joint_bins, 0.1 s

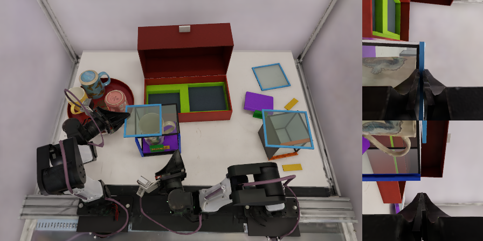R joints 94 110 43 67 78 -89, 150 42 164, 96 28 0, 0 -1 100, 0. L joints 19 86 16 69 62 -91, 304 234 167, 72 -69 -7, 6 -4 100, 6. Camera -174 9 981, 49 2 -87, 1 -100 -1

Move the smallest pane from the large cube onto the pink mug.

128 128 128 128 128 128 0 132 123 130 122 124 125 0
